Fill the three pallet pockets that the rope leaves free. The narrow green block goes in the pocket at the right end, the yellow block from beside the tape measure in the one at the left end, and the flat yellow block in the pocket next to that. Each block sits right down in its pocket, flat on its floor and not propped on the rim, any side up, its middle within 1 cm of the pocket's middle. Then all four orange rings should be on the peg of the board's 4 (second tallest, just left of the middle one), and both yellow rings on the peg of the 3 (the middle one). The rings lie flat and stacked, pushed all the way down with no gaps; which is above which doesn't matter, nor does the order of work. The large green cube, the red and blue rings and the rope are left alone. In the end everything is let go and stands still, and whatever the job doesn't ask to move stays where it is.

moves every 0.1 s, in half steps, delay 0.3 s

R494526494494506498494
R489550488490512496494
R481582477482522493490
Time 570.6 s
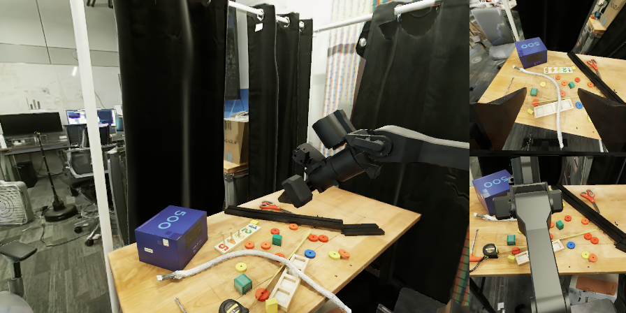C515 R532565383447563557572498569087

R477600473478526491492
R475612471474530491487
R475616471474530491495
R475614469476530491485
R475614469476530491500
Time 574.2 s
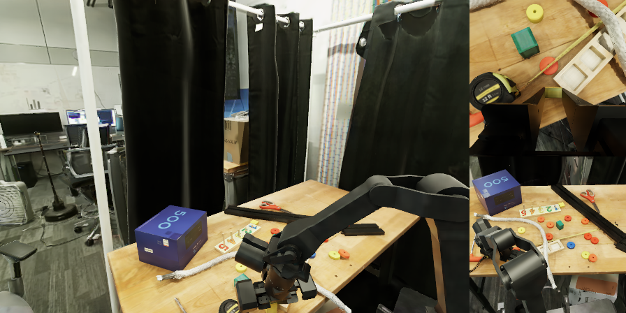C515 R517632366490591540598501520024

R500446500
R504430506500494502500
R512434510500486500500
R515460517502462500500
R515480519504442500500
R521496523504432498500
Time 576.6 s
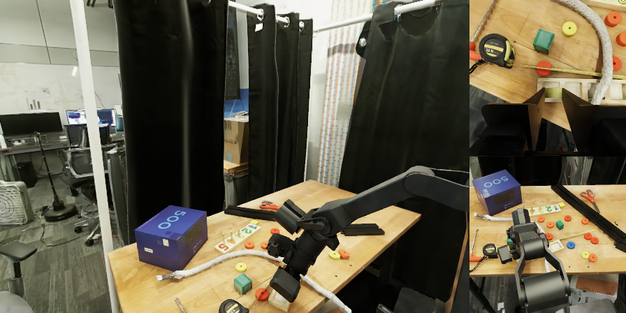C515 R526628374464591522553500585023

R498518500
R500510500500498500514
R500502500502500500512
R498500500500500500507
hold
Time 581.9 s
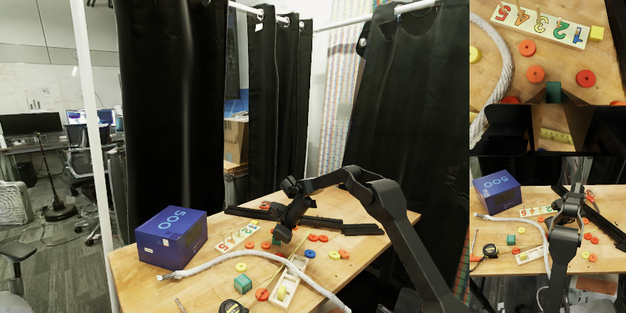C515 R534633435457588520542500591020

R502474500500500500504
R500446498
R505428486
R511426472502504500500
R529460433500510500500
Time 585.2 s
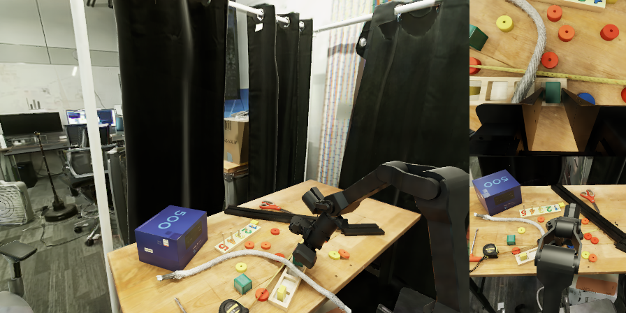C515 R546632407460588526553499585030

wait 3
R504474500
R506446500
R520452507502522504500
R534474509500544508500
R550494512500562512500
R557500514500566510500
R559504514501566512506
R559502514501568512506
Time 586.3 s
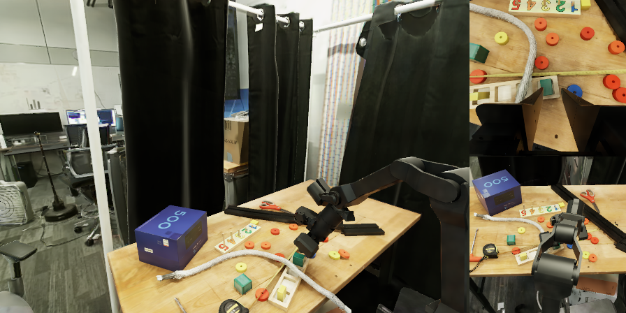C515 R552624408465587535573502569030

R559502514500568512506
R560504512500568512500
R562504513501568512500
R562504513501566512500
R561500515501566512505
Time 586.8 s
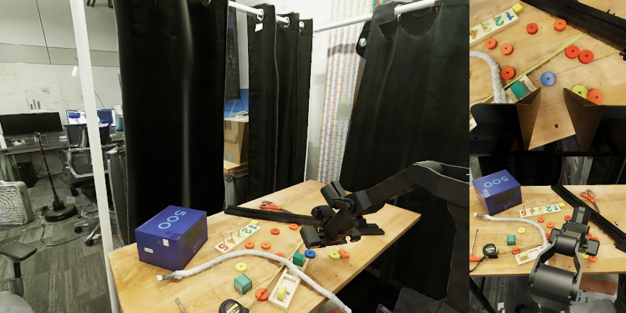C515 R567625411483584552598510517038

R562502513500568512505
R560504512500568512505
R558504510500566512500
R548504508500554510500
R538504506500542508500
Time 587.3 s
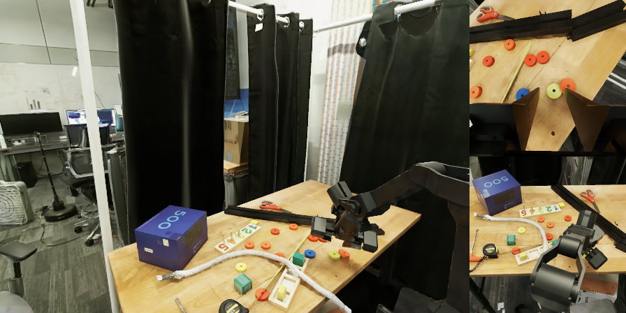C515 R582626415508583555589519459042

R520502505500522504500
R506502502500508500500
hold
hold
hold
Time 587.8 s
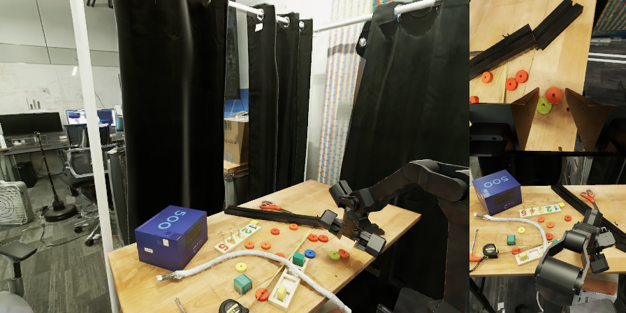C515 R590626416520584551572523434044

hold
R498520498
R498540498502502500500
R496544498
R492532500
R492520502
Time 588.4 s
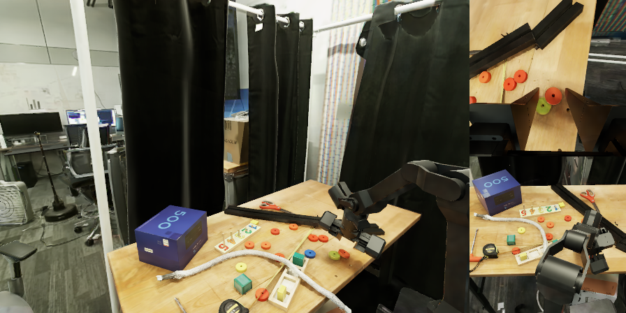C515 R590630416521583551572522434044

R496514502
R498508500
hold
hold
hold
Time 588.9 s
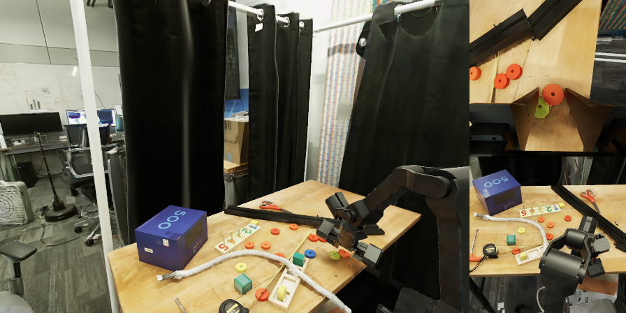C515 R588635416521583552572523434044

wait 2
R500498502500500500483
R500500500500500500483
R500498500500500500492
R500502498500500500494
R500500500500500500494
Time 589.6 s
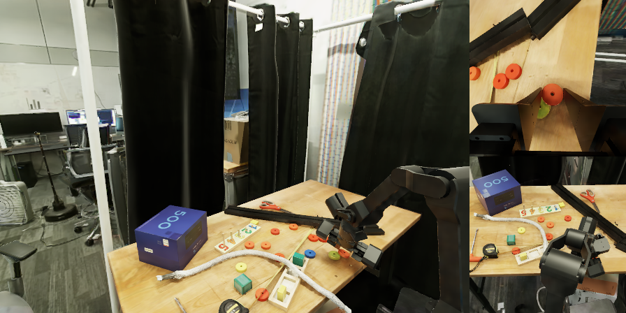C515 R588635416521583552572523434033

R500500500500500500494
R498470500500500500504
R498438500
R472426509504486498500
R443436512506472496500
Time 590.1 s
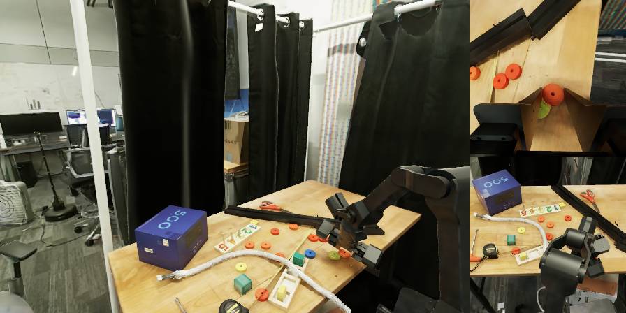C515 R589634416521583551572523434033

R401460520508454492500
R377480523510442488500
R363488524510434488500
R365488524510434488500
R363488526512436489500
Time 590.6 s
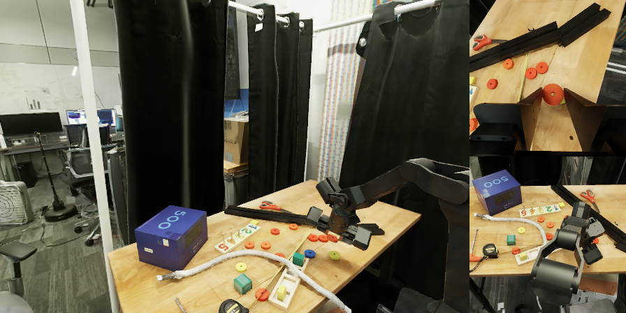C515 R571621419509580560588522458033

R363490524512436489500
R363490524510436488500
R363490522510434488500
R363488522512434489500
R363490522512434491500
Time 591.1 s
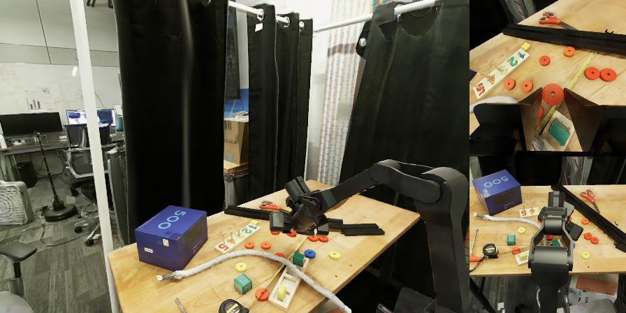C515 R537619426480574564598514515033

R369492521510436488500
R373492521510438488500
R401496524506460492500
R429500527504482496500
R455506526500498500500
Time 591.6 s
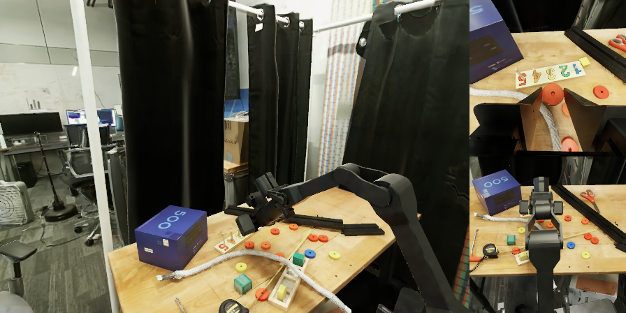C515 R504617432454572551575502566033

R469510525500504500500
R483512513500502500500
R494512502500498500500
R496510498
R496510498
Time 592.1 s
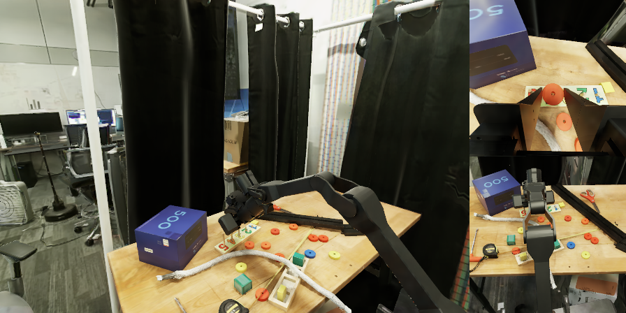C515 R492619437451573549571500570033

R498506498
hold
hold
hold
hold
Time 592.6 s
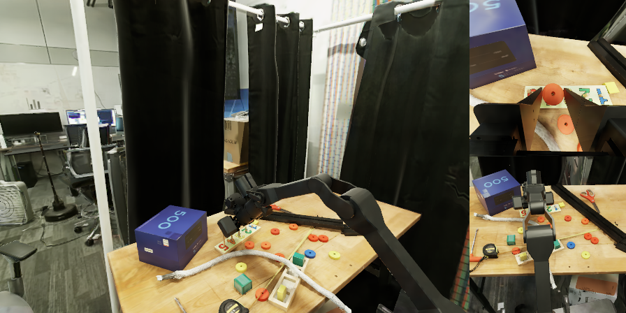C515 R492621437450572548570501571033

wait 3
R498504500502496500500
R498508502
R496508500
R496508500500498498500
R496506500
R498508500
R498506500
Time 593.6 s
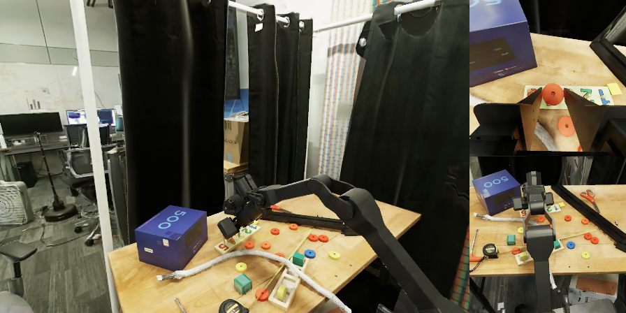C515 R491623437450572547568500573033

R500506500500498500500
R500508498
R498508498
R500506500
hold
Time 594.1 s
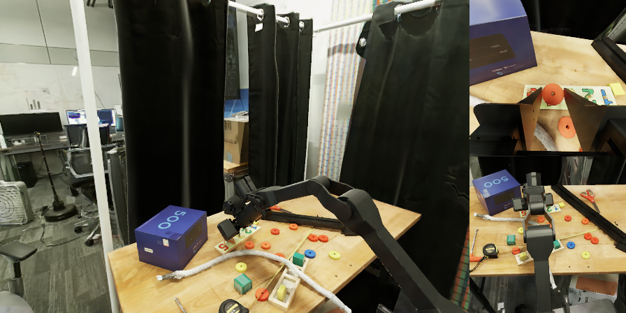C515 R491624436449573547568500574033

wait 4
R500512500
R498520502
R500528502
R500528502
R498526500
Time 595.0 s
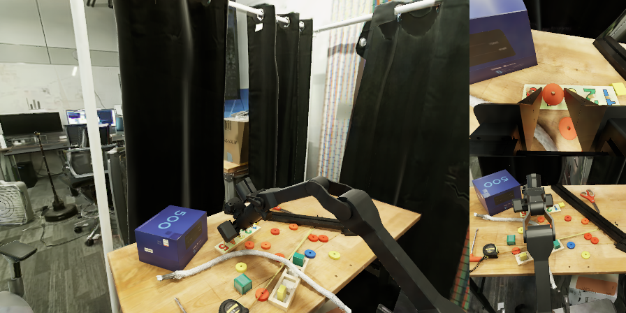C515 R491627437449573547568500574033

R500526502
R498516500500500500514
R500506500500500500512
R502500500500500500508
hold
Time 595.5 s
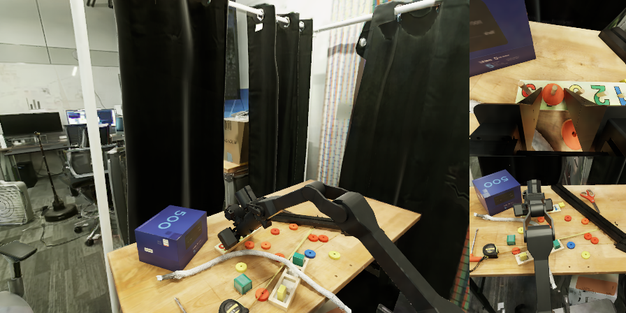C515 R491633437449572547568500574037

hold
hold
hold
hold
hold
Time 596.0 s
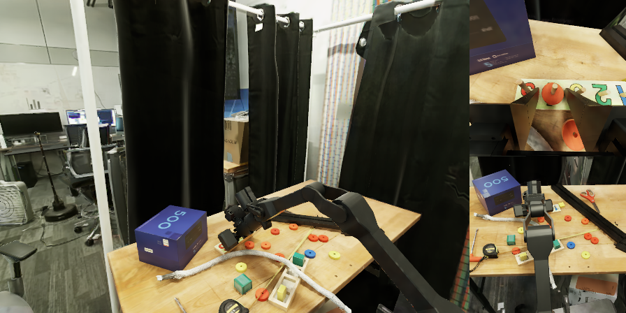C515 R491633437449573546568500574044

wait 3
R512482489
R525462477
R541450480
R549448488502500502500
R550468538508500508500
R551494580510500510500
R552504604512502510500
R550506606512502510500
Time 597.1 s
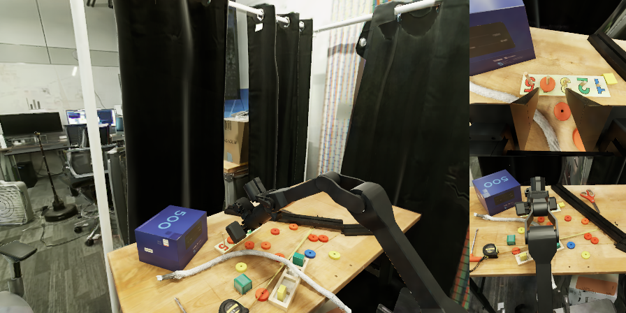C515 R500622435447570548567500574044

R544506604511500512495
R546506602511500512495
R541504584510500508500
R529504563508500506500
R513502533
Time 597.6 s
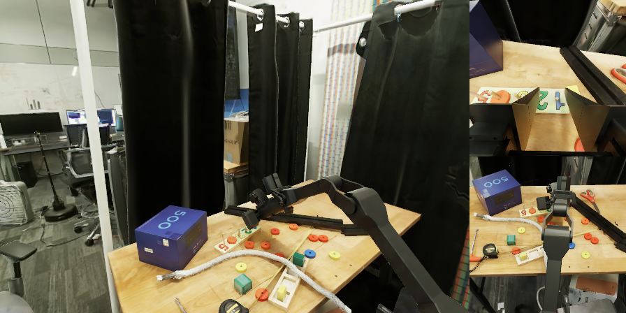C515 R512624462441559555568501573036

R502502508
hold
hold
hold
hold
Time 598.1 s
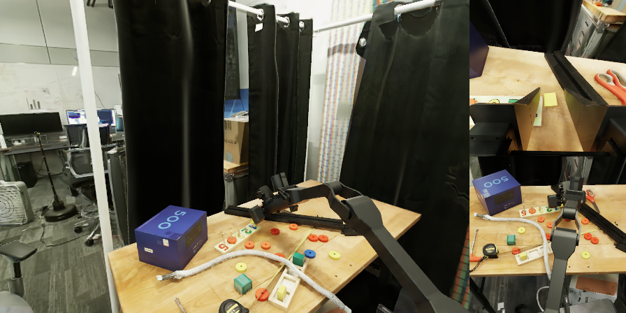C515 R516625470439556557568500573040

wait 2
R500520502498498500475
R502536506500498500475
R502538506500498498481
R500530504
R500518502
